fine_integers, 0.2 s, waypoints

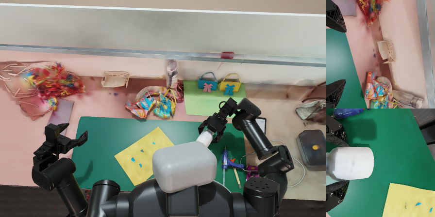R 364 -173 61, -34 31 -89, 62 78 4, 68. L 372 453 238, 76 -28 -59, -36 -93 -3, 92. Camera -7 38 1338, 39 1 -92, 0 -100 -2
36391,-17304,6104,-8763,-25436,-2658,6813,37198,45321,23792,26302,-5122,13416,9240

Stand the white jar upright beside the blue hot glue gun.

36164,-17169,8142,-7576,-28746,-2545,3011,37198,45321,23792,26302,-5122,13416,9240
